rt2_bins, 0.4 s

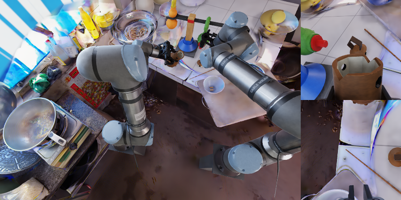R 510 -118 205, 5 19 -98, 96 -28 0, 16. L 584 67 141, 35 -72 -60, -92 -15 -36, 58. Camera -108 3 973, 38 19 -91, 21 -97 -11

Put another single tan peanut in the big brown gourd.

0 97 85 64 103 124 182 209 128 128 128 128 128 128 203
